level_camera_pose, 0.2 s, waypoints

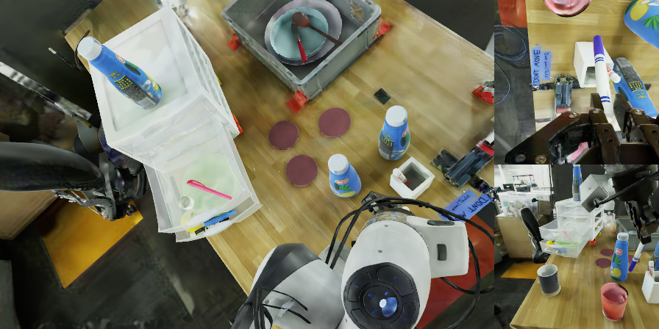R 48 704 112, 14 91 38, -67 -19 71, 14. Camera 979, -32 90 30, 94 33 0
R512676278514591538433481571014

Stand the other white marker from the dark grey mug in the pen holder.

R523680298511590542414488549000
